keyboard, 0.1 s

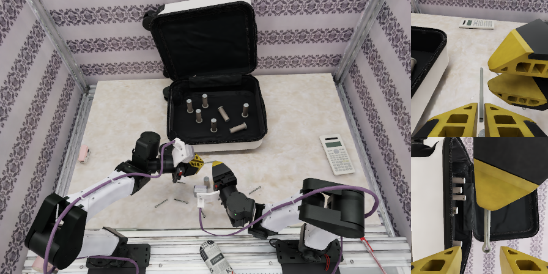R 0 811 403, -36 5 93, -3 -100 4, 30. L -52 806 412, 92 35 16, 18 -1 -98, 3. Camera 977, -4 84 54, 100 4 0

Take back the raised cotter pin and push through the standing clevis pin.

R> d3 r1 s1 k4 q2 j1 L> x3
